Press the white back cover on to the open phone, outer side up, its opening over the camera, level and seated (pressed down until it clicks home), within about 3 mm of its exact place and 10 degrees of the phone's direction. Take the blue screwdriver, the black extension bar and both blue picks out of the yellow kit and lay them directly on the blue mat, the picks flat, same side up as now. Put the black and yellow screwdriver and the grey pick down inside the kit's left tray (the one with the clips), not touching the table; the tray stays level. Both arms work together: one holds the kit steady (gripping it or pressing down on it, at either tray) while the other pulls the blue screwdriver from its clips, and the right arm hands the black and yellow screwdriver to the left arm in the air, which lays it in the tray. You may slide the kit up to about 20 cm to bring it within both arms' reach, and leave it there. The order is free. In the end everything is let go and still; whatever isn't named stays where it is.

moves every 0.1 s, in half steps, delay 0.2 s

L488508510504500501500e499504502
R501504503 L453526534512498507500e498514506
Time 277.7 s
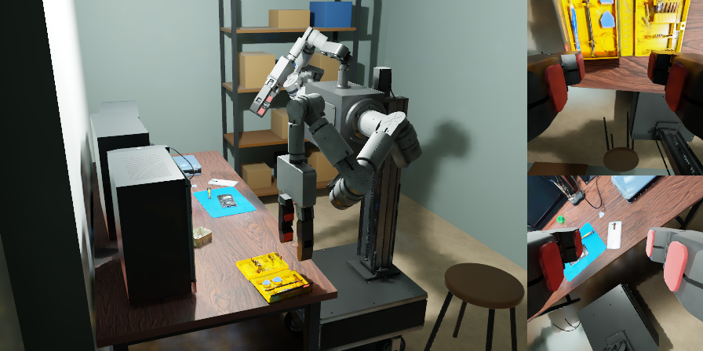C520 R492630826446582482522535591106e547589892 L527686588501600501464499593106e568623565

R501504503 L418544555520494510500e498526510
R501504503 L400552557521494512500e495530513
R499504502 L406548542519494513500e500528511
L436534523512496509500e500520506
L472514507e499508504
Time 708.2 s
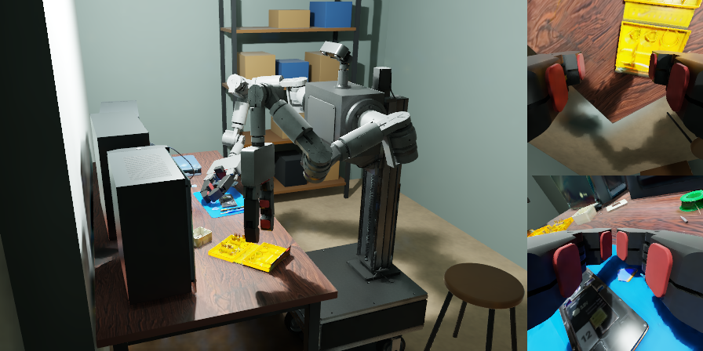C520 R441705730471532410415535540019e475605854 L498680601502599485541513590106e543611590

hold
hold
R500500500500500500513
R500500500499500502505
hold
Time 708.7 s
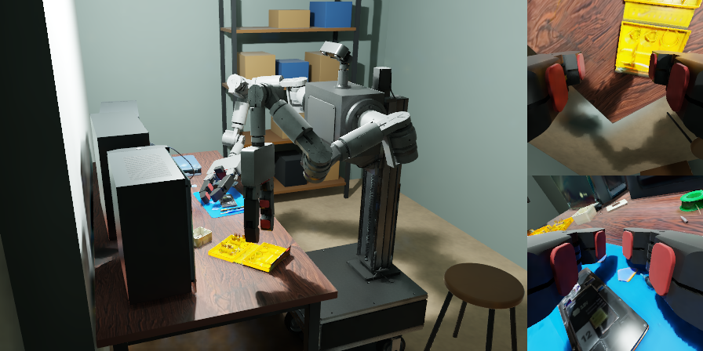C520 R441705730471532410415535540034e475605854 L498680601502599485541513590106e543611590

hold
R500498500500500500514
R498498499500500500507
hold
R500496500500500500508
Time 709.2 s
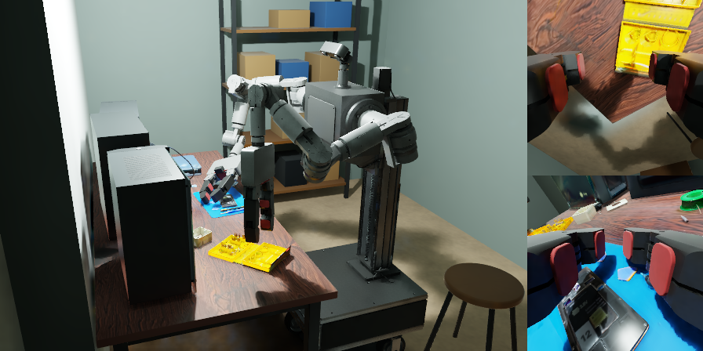C520 R441706730471532410415535540034e475605854 L498680601502599485541513590106e543611590

R500490500500500500519
R500482500500500500521
R500476500500500500519
R500468500500500500540
R498464499500500500540
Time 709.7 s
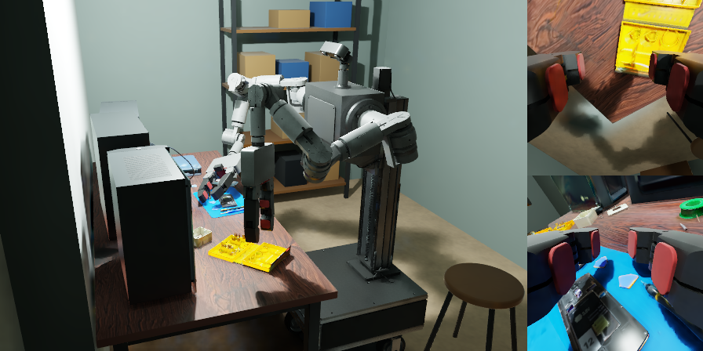C520 R440703730471532410415535540054e475604855 L498680601502599485541513590106e543611590

R497464501500500500524
R499466502502500501527
R498474499502500501505
R498480499
R497492501
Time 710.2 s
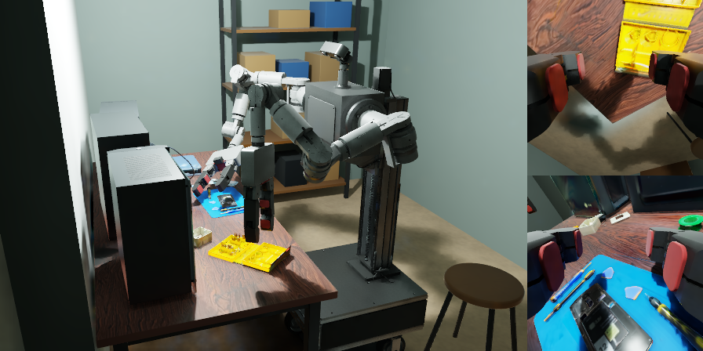C520 R440694730471532410415534540106e477596857 L498680601502599485541513590106e543611590

hold
hold
hold
R495500502497500501500e498504499
R476494506496500505500e496512499
R457488512493500512500e498518499
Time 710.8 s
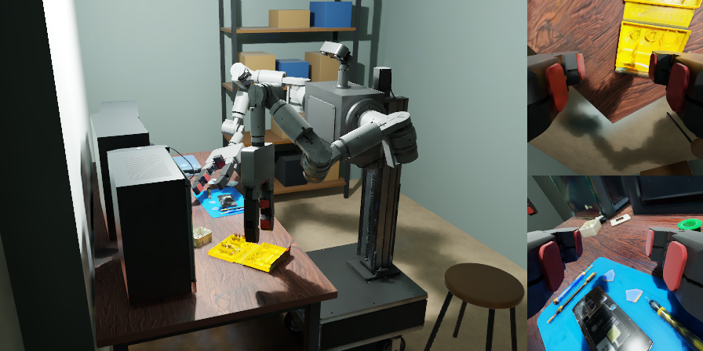C520 R439692730471532410415534540106e478595858 L498680601502599485541513590106e543611590

R443484521491498518500e496528499
R443484532490496520500e496534499
R446488542492494522500e497540501
R462494550493490525500e499546502
R480506561495488524500e502548501
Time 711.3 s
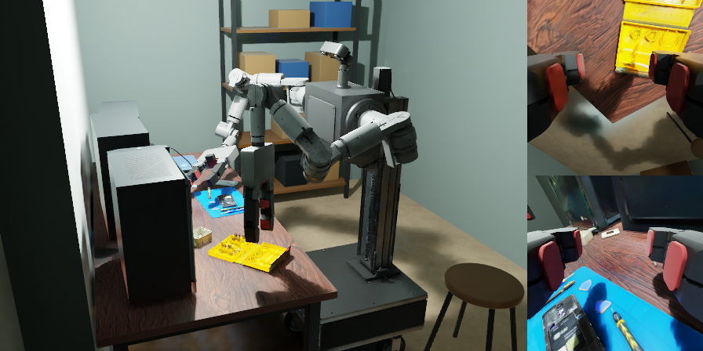C520 R427689736468522408410525536106e477601857 L498680601502599485541513590106e543611590

R499516566499484521500e504548501
R516526572502482518500e507546505
R531538578508482514500e509544505
R540536575509482510500e509538505
R544540570508482507500e509538503
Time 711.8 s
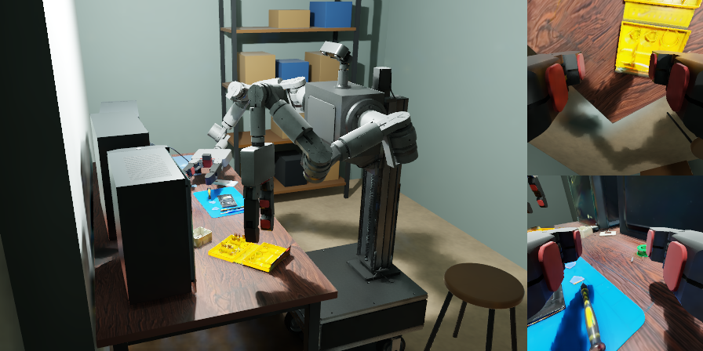C520 R424692753477515404403507524106e478614858 L498680601502599485541513590106e543611590

R543536561507484503500e509536503
R536528547508488501500e507522505
R524516526504494500500e503510503
R509506510e502504501
hold
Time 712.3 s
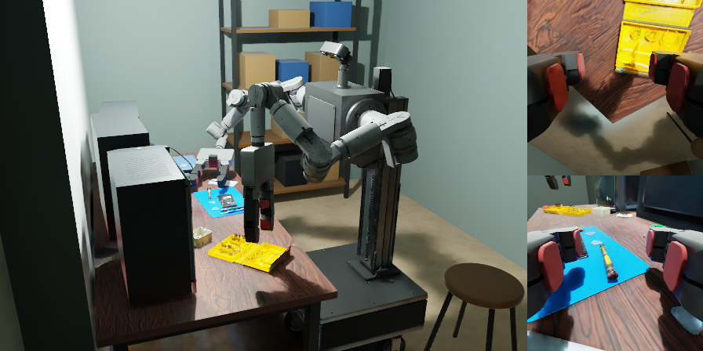C520 R434701769490521403401501511106e480622859 L498680601502599485541513590106e543611590

hold
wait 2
R500502500
hold
R501504498
R503506499
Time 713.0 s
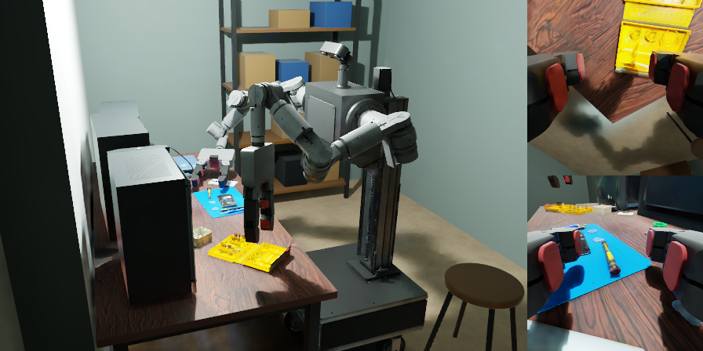C520 R435702770490521403401501510106e480622859 L498680601502599485541513590106e543611590

R502504501
R500502500
R501504498
R501506498
R501506498
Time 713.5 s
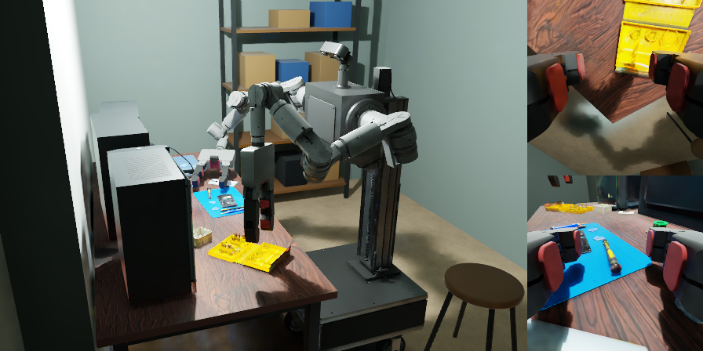C520 R435703770490522403401502510106e480623859 L498680601502599485541513590106e543611590

hold
R500502500
R498504499
R500506500
R500504500
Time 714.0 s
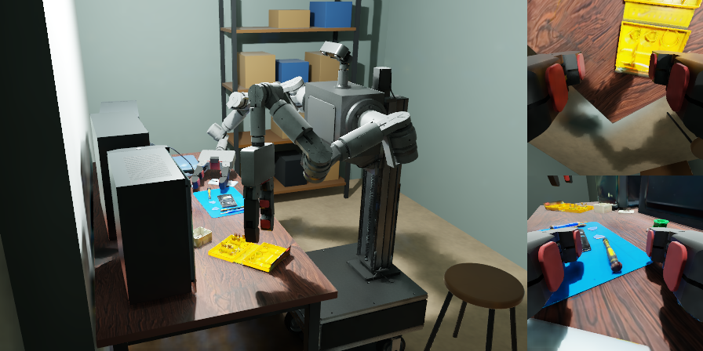C520 R435704770490522403401502510106e480624858 L498680601502599485541513590106e543611590

R500504500
R500504500
R500506500
R500506500
R501504498
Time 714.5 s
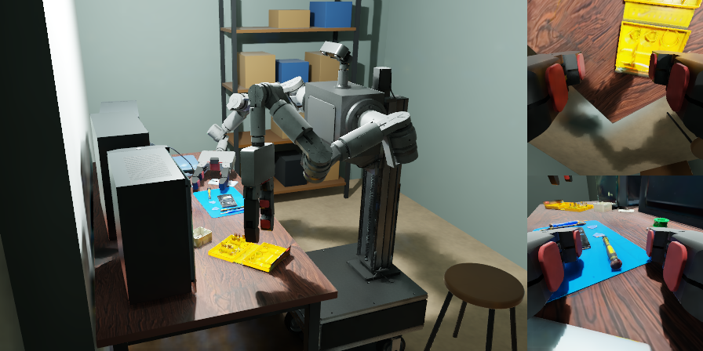C520 R435705770490522403401501510106e480626858 L498680601502599485541513590106e543611590

R501504498
R500506500
R500506500
R500504500
R500504500
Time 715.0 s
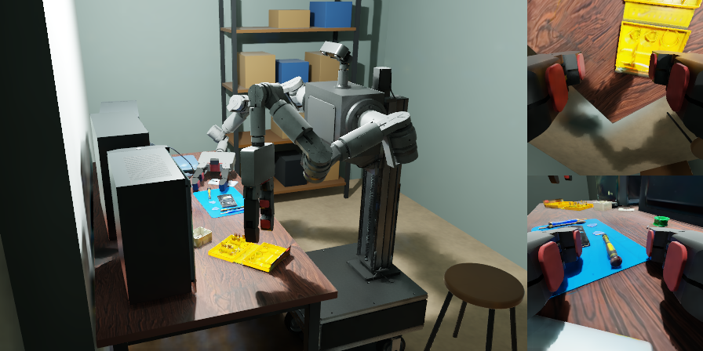C520 R435706770490522403401501510106e480627857 L498680601502599485541513590106e543611590

R500506500
R500506500
R500504500
R501504498
R501506498
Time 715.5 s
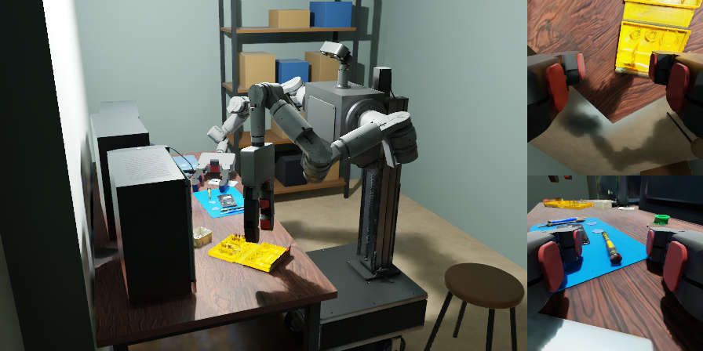C520 R435707770490522403401501510106e481629856 L498680601502599485541513590106e543611590

R500506500
R500504500
R500504500
R500504500
R500506500
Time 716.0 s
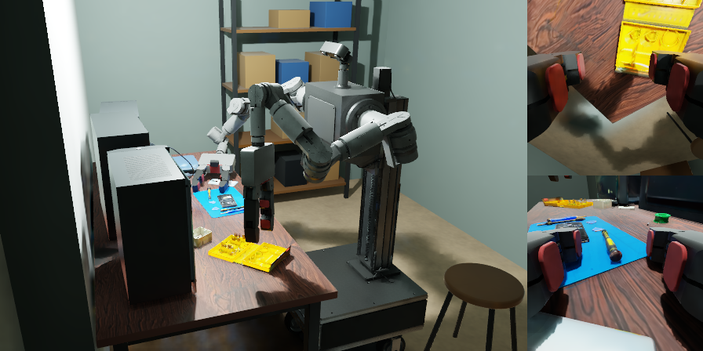C520 R435709770490522403401501510106e481630856 L498680601502599485541513590106e543611590

R501506498
R500500500
R500500500
R503504499
hold
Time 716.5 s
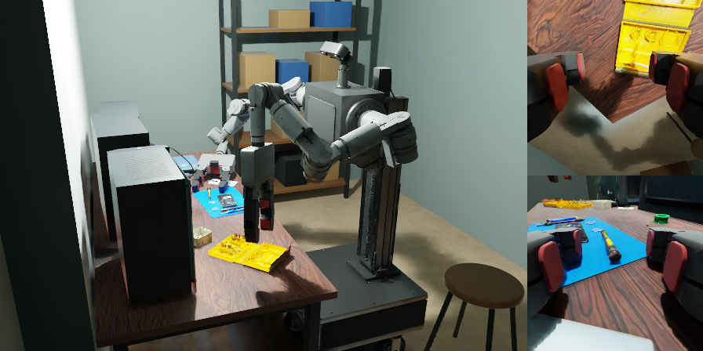C520 R435709770490521403401501510106e481632855 L498680601502599485541513590106e543611590

R500502500500500500460
R500502500500500500460
R500500500500500500460
R500500500500500500460
R498500499500500500492
R500500500500500500477
hold
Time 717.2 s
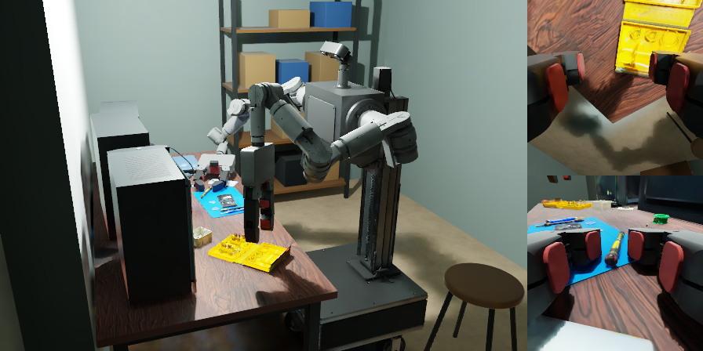C520 R435708769490521403401501511019e481632855 L498680601502599485541513590106e543611590

hold
hold
R500488500
R500476500
R497450501
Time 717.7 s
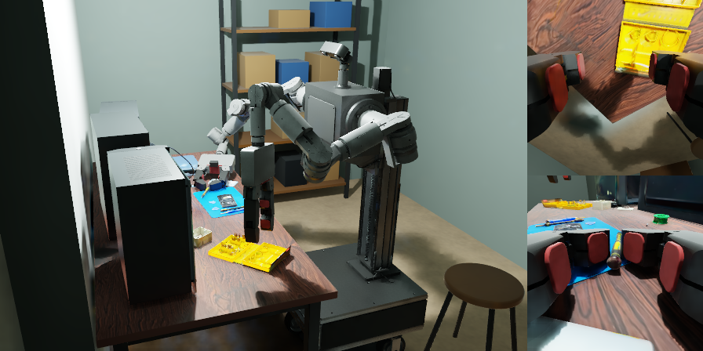C520 R435708769490521403401501511002e481632855 L498680601502599485541513590106e543611590

R499430502
R500456500
R496488500
R500500500
hold
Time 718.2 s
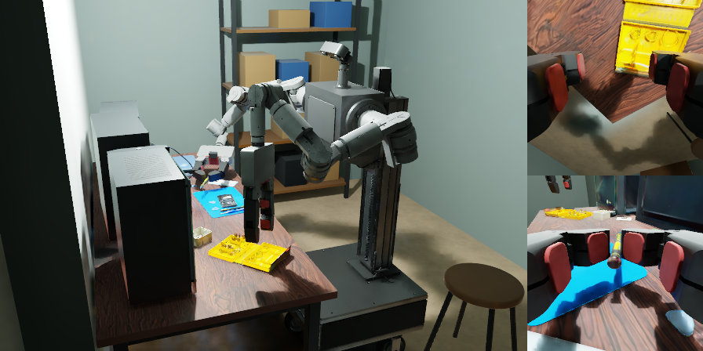C520 R434697769489520403401501511002e480618860 L498680601502599485541513590106e543611590

hold
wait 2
R504492484497498503498e497502497
R516470440486496508498e491506484
R531442388474496512498e482512468
R541418355465498513498e476518455
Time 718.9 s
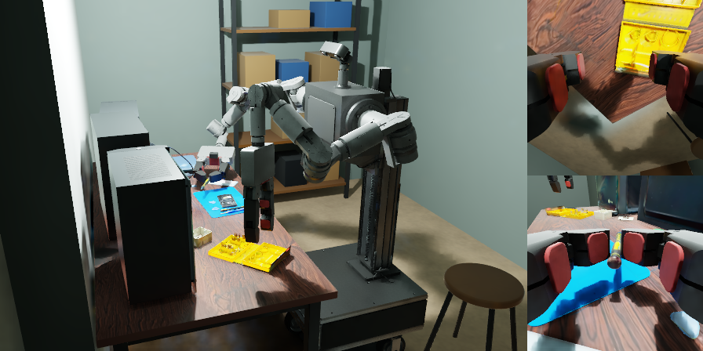C520 R436697767491519402400500510002e479619859 L498680601502599485541513590106e543611590

R545406346461502513498e475522446
R546408353464506510498e475522442
R544420371470508506498e479518441
R536438396480510503498e483516447
R529458423487510500498e487508459
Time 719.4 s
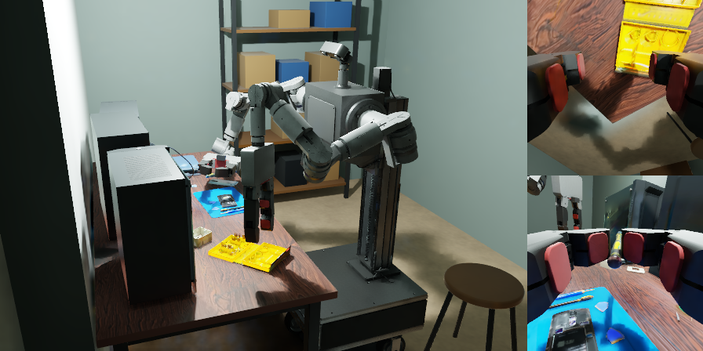C520 R447674729489486402401491512002e474623847 L498680601502599485541513590106e543611590

R517478455493506497498e493508474
R506492483e498504489
hold
hold
hold
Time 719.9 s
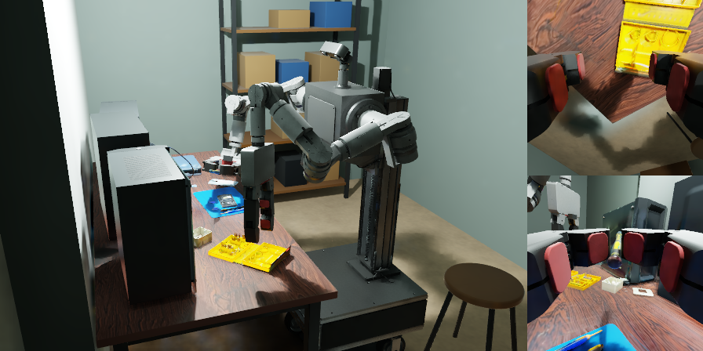C520 R453666715484477404402493518002e471625839 L498680601502599485541513590106e543611590

hold
R500498494e500502496
R500494472497504501498e497506480
R501492445496506499498e494516459
R504492420495508496498e492520442
R510496404496512494498e494524425
R520506390498512493498e497526411
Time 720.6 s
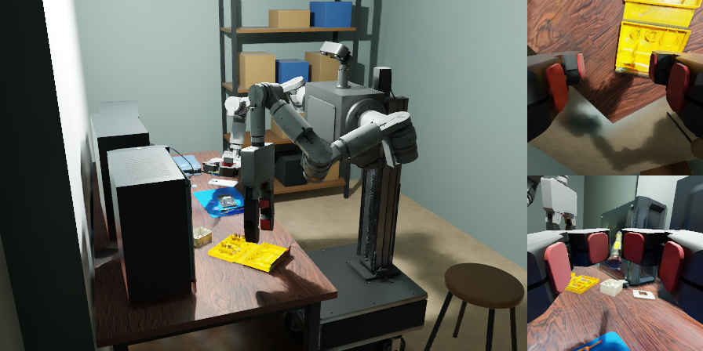C520 R452666707481476405403493521002e471627833 L498680601502599485541513590106e543611590

R534518380503510491498e503526401
R552532376509510488498e510522397
R573544378515508488498e518522394
R594558384519502488498e524518396
R604564398521500489498e530514402
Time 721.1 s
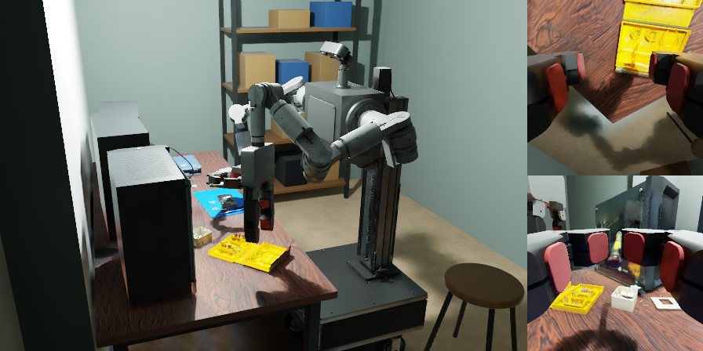C520 R461669677469480407405500532002e471634809 L498680601502599485541513590106e543611590

R616564411523496489498e533510410
R621560428522492491498e533506423
R605552447519492494498e531504439
R583540465516494497498e526502454
R552522481509496499498e514500473
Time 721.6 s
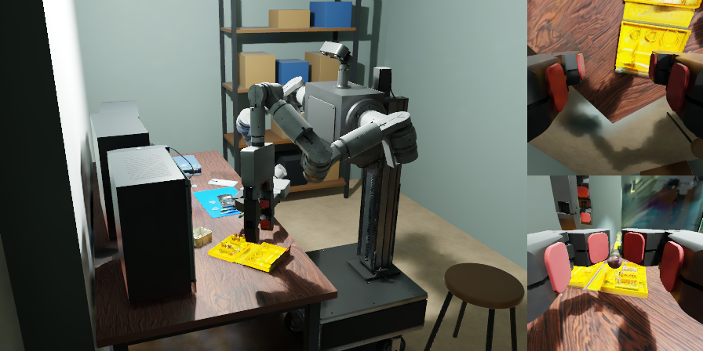C520 R489685653471502404404502529002e479637786 L498680601502599485541513590106e543611590

R517508494e505498491
hold
hold
hold
hold
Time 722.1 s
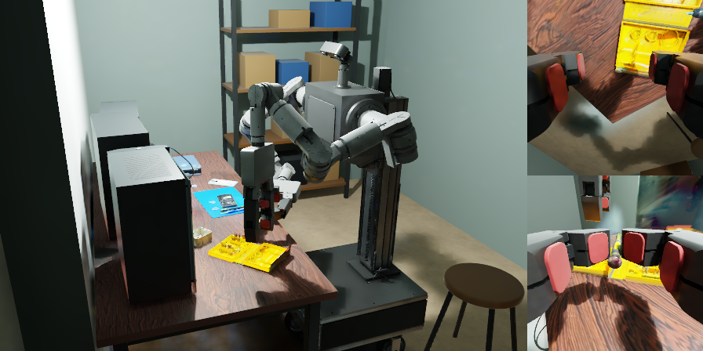C520 R500689649474508404404502527002e482637780 L498680601502599485541512590106e543611590

L499500502e500500500
L500500504499496502500e499500502
L499500508499490502500e499500504
L497500514501486503500e495500509
L496500518500482504500e494500511
L497500520499478504500e493498512
L495498524500474504500e492498516
L496500528500470504500e492500516
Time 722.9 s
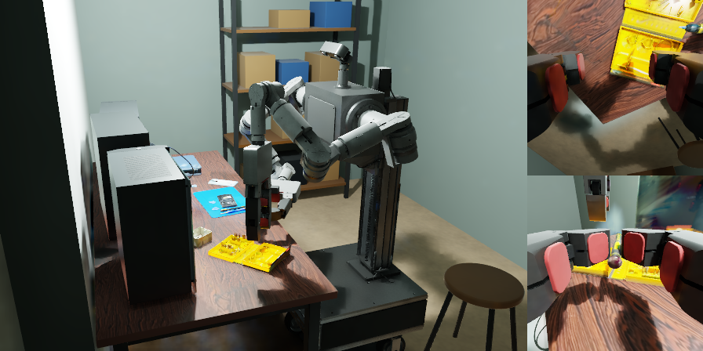C520 R500689649474508404404502527002e482637780 L498680603501599486531513594106e542611591

L495500530500468506500e491498518
L494498532499466508500e491500518
L496498533500464506500e490498520
L498498535500464506500e490498522
L497498537499462508500e492498522
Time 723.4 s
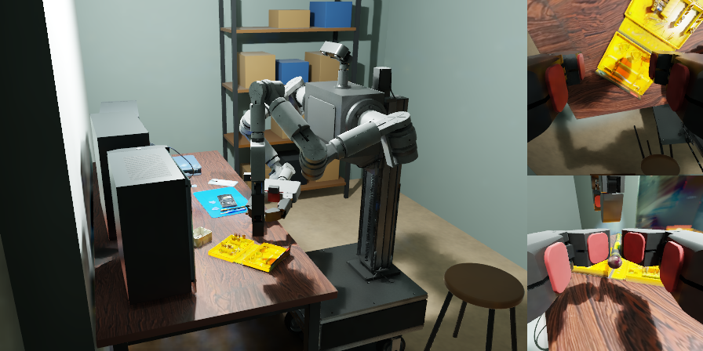C520 R500689649474508404404502527002e482637780 L497679612500599486499514599106e540611596

L497498537501460509500e492498522
L496498539501460509500e491498524
L498498540499458508500e490496526
L499496538501458509500e491496524
L499496538501460509500e494498523
